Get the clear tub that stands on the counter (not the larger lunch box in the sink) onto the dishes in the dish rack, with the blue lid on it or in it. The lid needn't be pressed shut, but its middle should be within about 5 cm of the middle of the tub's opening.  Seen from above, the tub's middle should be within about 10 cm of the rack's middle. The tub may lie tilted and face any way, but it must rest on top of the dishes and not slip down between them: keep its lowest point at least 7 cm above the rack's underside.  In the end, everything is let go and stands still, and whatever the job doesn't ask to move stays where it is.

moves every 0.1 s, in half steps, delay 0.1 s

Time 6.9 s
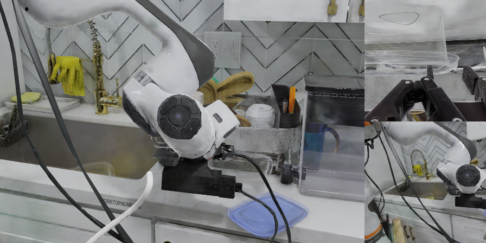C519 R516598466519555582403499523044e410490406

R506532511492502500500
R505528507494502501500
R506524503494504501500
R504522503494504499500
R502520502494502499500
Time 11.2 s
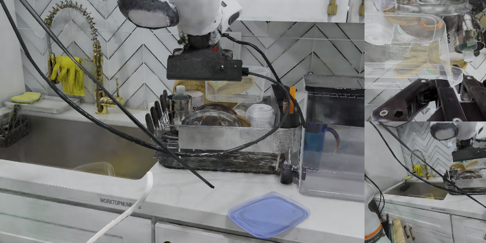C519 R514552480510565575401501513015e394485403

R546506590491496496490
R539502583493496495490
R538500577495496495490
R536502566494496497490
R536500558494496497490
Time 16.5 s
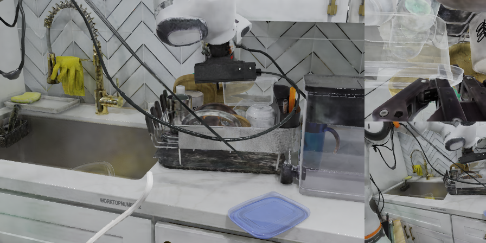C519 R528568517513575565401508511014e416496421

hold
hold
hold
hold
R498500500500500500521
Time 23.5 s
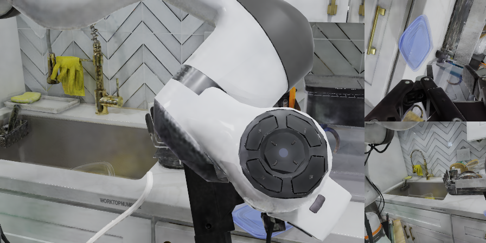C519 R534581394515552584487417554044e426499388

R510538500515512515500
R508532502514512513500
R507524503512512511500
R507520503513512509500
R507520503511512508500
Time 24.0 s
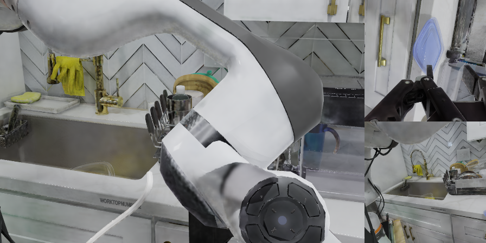C519 R534591394515549586500413550044e431503387

R508518502509512506500
R508516502507510505500
R508512502507510503500
R507510503507510503500
R509510504507510503500
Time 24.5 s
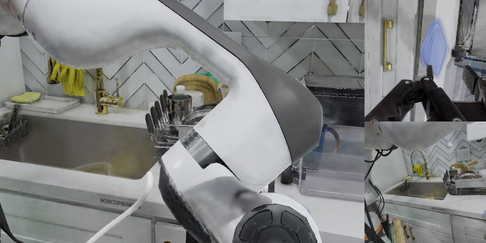C519 R534596394516548586507412548044e433504387

R509508506508508502500
R509504506506506501500
R509498504506506499500
R509494504504506499500
R510492502505504497500
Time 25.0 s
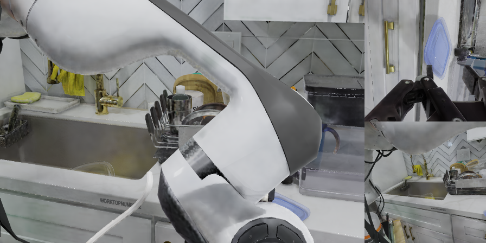C519 R534598394517548586510412547044e433505387

R507492503505504497500
R506494503
R502496500
hold
hold
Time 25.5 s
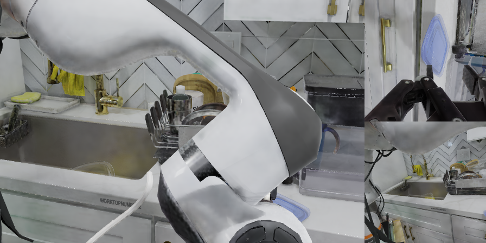C519 R536597395519546587510411545044e433505387

hold
hold
hold
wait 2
R502518513515500495500
R503536525532502492500
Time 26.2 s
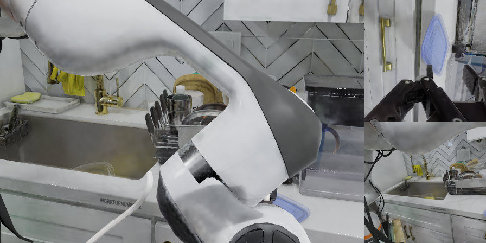C519 R536597395520545587510411544044e434506387

R502556533545504490500
R502572533551502490500
R503576535553502488500
R506570534551500488500
R507550526539498489500
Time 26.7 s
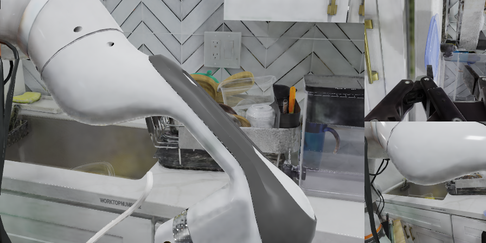C519 R536606402526520595505402519044e440514382

R513532525528498491500
R518514524520496494500
R517504526515496495500
R514500523513494496500
R511502518509494498500
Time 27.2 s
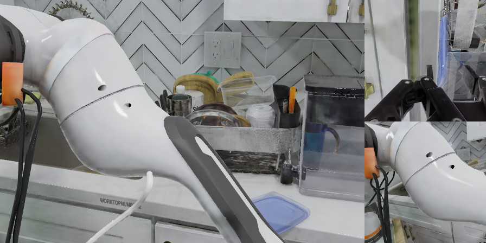C519 R537613407528504596501400504044e446522379

R509502516507494497500
R509502514504496499500
R509502516504496499500
R509504518
R508506514
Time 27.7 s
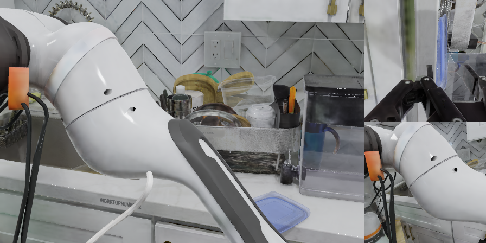C519 R538612410528501596500400501044e447523379

R506508509
R505510505
R506510503
R504510503
R504506501
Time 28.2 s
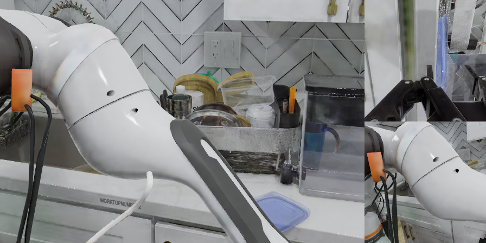C519 R539612412527500596500400500044e447524380

R500502500
hold
R498496498
R498496498
hold
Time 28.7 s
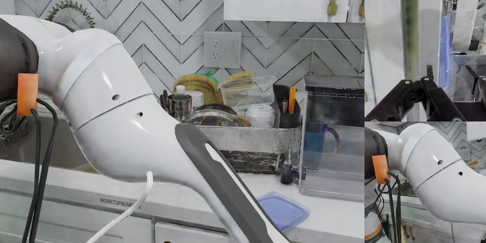C519 R539613412526500597500400500044e448525380

hold
hold
hold
R498500500500500502460
R498500500500500500460
R498500500500500500460
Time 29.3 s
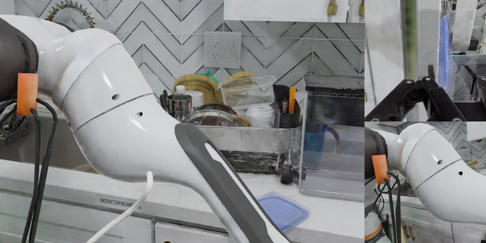C519 R539613412526500597500400500036e448525380

R498500500500500500470
R498500500500500500480
R498500500500500500490
R498500500500500500492
R498500500500500500492
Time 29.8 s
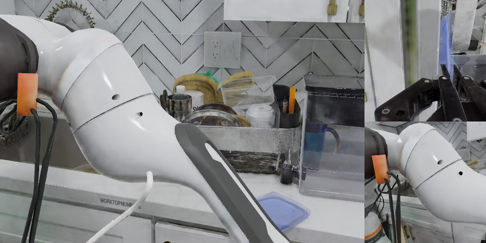C519 R539613412526500597500400500009e448524380

R498500500500500500492
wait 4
R496458499
R494418497
R488374498498500500492
R480342500494502499492
R467326504492502498492
R454324507490502498492
R449328510488504500492
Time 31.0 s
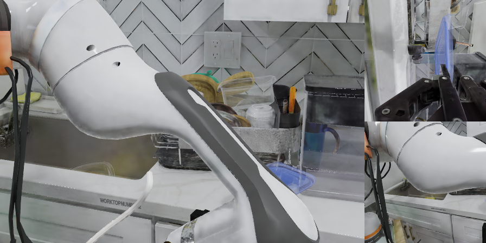C519 R539591411525499597498400499009e440514382

R449336512488504500492
R452344517485506501492
R453348519486506499492
R459358545482506499492
R463368566480508496492
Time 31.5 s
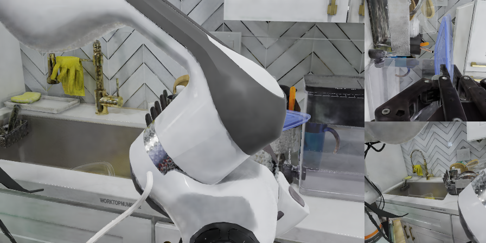C519 R534562412526502597496400503009e424498386

R473406586478508496492
R481440600478508496492
R486468603478508496492
R489490577484506497492
R494500574484506497492
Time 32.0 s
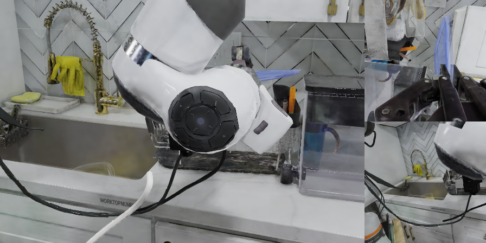C519 R531542428528511595492401513009e406488393

R500504573484508497492
R506506585485508495492
R504502572487508495492
R506498576487508493492
R505498578487508491492
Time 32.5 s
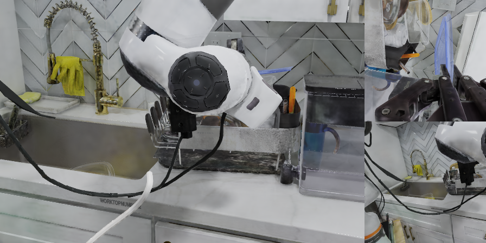C519 R531543443529518594491403521009e402487397

R508496585485508491492
R504498572487508491492
R506498574487508491492
R507496577488508489492
R510498583486508489492
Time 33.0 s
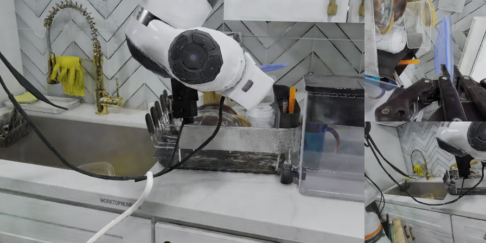C519 R532543458531523592489404527009e400486400

R509496569488506489492
R512494574486506489492
R516492576486506487492
R520490583486508487492
R518490573488506488492
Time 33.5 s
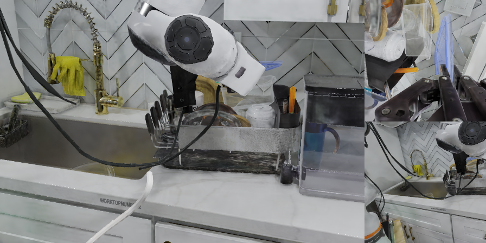C519 R532544472534528590487407534009e399486403

R522492567488506489492
R524496556490506490492
R527498548491506492492
R526498544493504493492
R525498538493504493492
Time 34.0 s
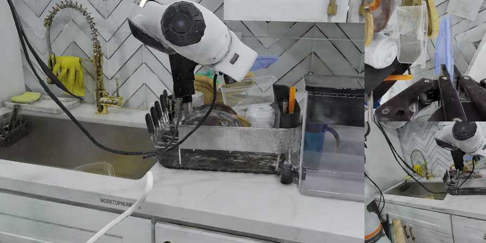C519 R533544484536532588484410540009e399486405

R524496531493504493492
R523496529495506493492
R521496527495504495492
R521496527495504495492
R521494527495504495492
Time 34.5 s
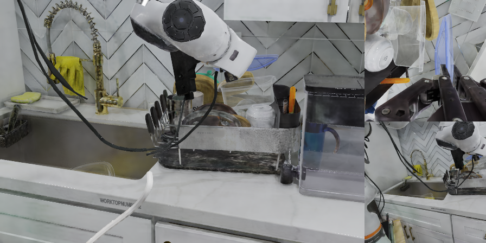C519 R533544489537533587483411542009e401487406

R521494520495504495492
R519496516495504495492
R518496510497504495492
R517496507497504495492
R517496505496504497492
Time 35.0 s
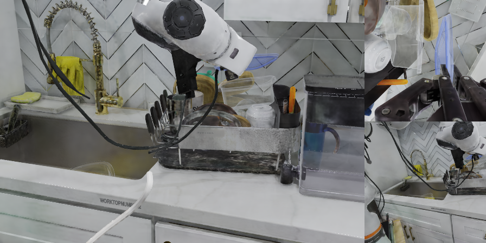C519 R534544491537534586483411542009e402487407

R515494505497504495492
R513496507
R509498506
R506500503
hold
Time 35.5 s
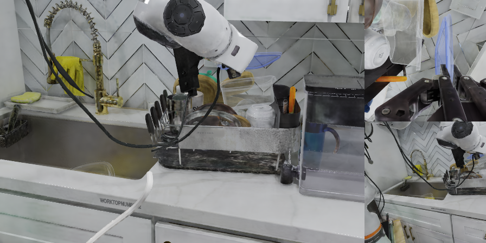C519 R536543492539534585482412544009e403488408

hold
hold
hold
hold
hold
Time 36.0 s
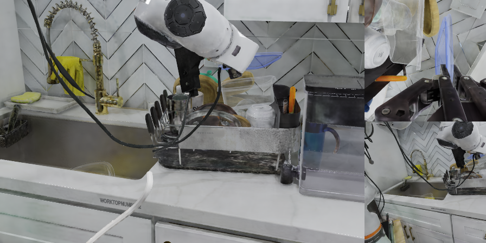C519 R536544492540534585482412544008e403488408

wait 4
R501516506499500504492
R504528513499500506492
R505536517498500508492
R506538520498500508492
R506532520499500506492
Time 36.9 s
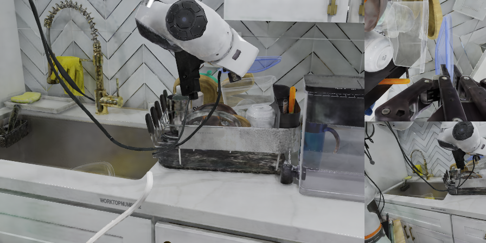C519 R536546493539535585483412544008e404488408

R509524518
R507516516
R507512516
R507512516
R507514516
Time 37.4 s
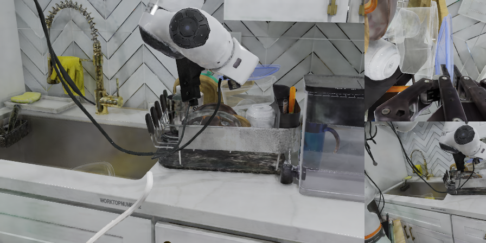C519 R537551495538537585485412545008e407489409

R508510514
R508506512
R507500507
R507498507
R505496507
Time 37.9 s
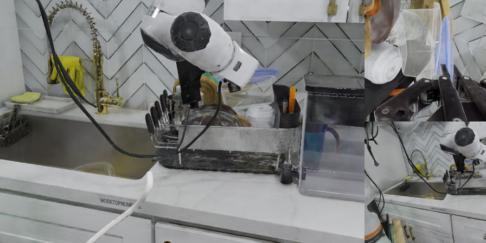C519 R537553496537538585485412546008e408490410

R505498505
R503500505
hold
hold
hold
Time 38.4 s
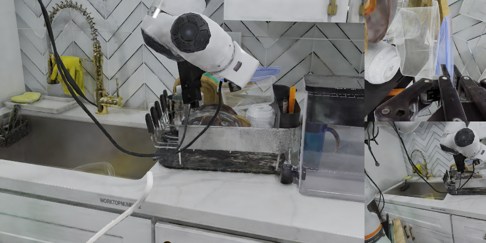C519 R538553497538537585485412545008e408490410

hold
R500500500500500500520
R498500500500500500520
R498500500500500500519
R498500500500500500510
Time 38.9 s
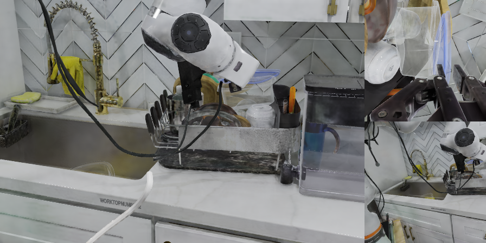C519 R538553497538536585485412545023e408490410

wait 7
R491492482
R484486466
R475476442
R462468423
R448462409
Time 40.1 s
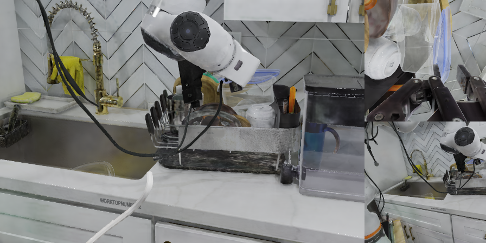C519 R538552494540536584485412545028e407489409

R439462407
R436466412499494504500
R441478436499494506500
R445484449499494506500
R449490458498494508500
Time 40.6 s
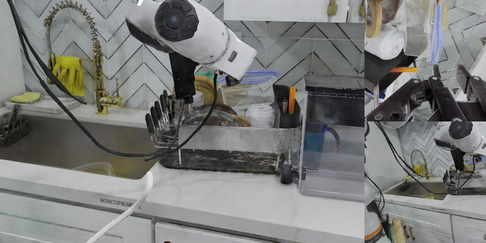C519 R534545481541535584483412545028e398486405

R453492460498494508500
R457492461500494508500
R460492464501496506500
R462494466501496506500
R463494470499496506500
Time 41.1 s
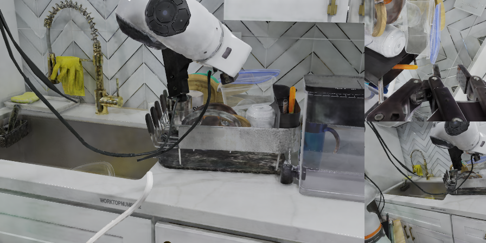C519 R531543475541535584483412545028e393485403

R463494472498494508500
R463494472498494508500
R466496475500494508500
R469498480501494506500
R470502484501496506500
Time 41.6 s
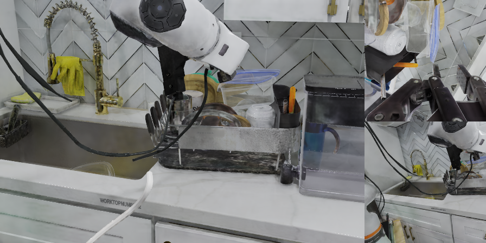C519 R529541472541536584484412545028e391485402

R472504486499496506500
R474502489499496506500
R476502489499496506500
R478500490501496506500
R485500493
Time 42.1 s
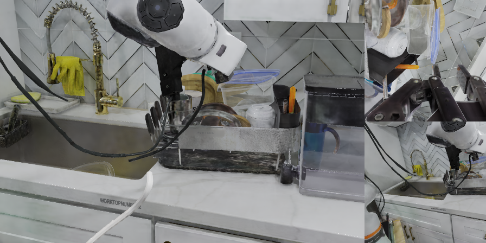C519 R527541471539536584484412545028e389484402

R491500496
hold
hold
hold
R504500503
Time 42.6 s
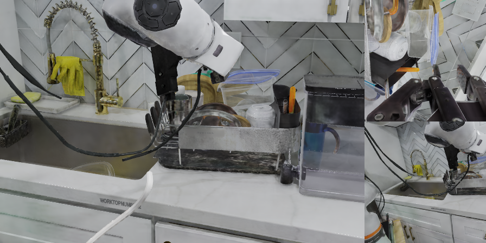C519 R525541470538537585485412545028e388484401

R504500501
R504500501
R504500503
R504500501
R504500501
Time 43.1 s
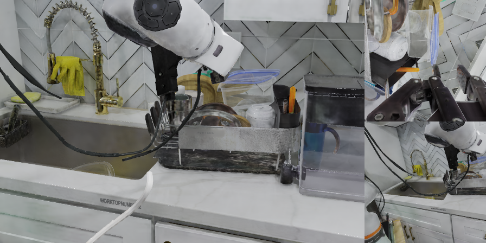C519 R525541470538537585485412545028e388484401

R504500501
R504500501
R504500503
R504500501
R504500501
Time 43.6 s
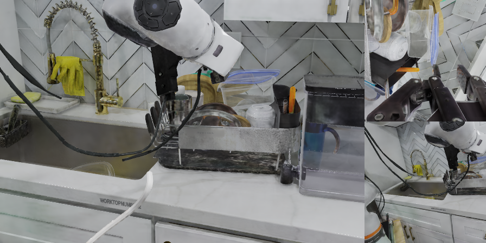C519 R525541470538537585485412545028e388484401

R504500501
R504500501
R504500503
R504500503
R504500501
R504500501
done
